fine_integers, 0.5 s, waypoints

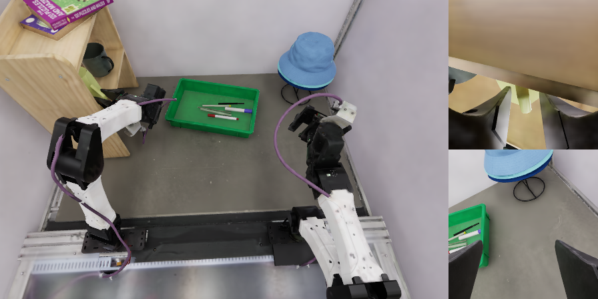R 282 -342 262, 94 -31 -17, -34 -89 -29, 86. L 415 337 259, 38 92 -10, -92 38 10, 33. Camera -164 -40 861, 51 -3 -86, -5 -100 1
28182,-34219,26229,22855,-7257,20148,8600,41527,33651,25862,-9120,15133,9550,3263

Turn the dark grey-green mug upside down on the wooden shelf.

28182,-34219,26231,22846,-7257,20160,8600,40701,27667,27018,-9877,14032,5842,3276
